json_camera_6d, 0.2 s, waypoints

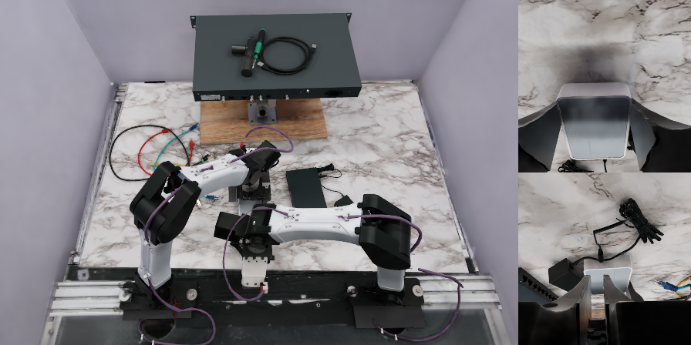R -9 174 931, -5 38 92, -100 -1 -5, 13. L -29 81 1035, -1 23 97, 100 -4 2, 70. Camera 965, 0 -49 -87
{"right": {"position": [-0.009, 0.174, 0.931], "rotation": [0.012, 0.926, -0.378, -0.999, -0.007, -0.048], "gripper": 0.013}, "left": {"position": [-0.029, 0.081, 1.035], "rotation": [-0.049, -0.973, 0.227, 0.999, -0.045, 0.024], "gripper": 0.070}}

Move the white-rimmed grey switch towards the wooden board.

{"right": {"position": [-0.017, 0.177, 0.951], "rotation": [0.045, 0.931, -0.362, -0.999, 0.039, -0.023], "gripper": 0.013}, "left": {"position": [-0.032, 0.090, 1.034], "rotation": [-0.038, -0.962, 0.269, 0.999, -0.032, 0.029], "gripper": 0.059}}
